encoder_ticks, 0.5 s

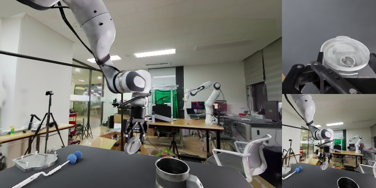R joints 6 28 -14 -111 15 130 98, 585 -59 207, -12 10 -99, 89 -43 -15, 79. Camera 83 -318 386, 91 41 9, 41 -91 1
2113,2364,1893,781,2221,3523,3164,79

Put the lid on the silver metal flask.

2291,2370,1749,835,1837,3237,3470,39
